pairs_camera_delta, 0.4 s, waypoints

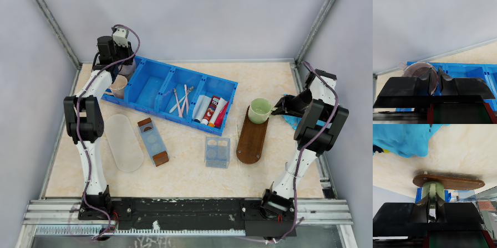R 379 -51 1024, -29 41 87, -17 87 -46, 12. L -251 -322 1095, 29 -63 72, 96 24 -17, 16. Camera 964, -3 -49 -87

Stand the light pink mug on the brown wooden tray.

R: position x=-1 y=+2 z=+1 rotation rx=-0.4 ry=+0.0 rz=-0.5 grip=+27 | L: position x=+1 y=+4 z=+4 rotation rx=-1.1 ry=-0.1 rz=+0.1 grip=-16
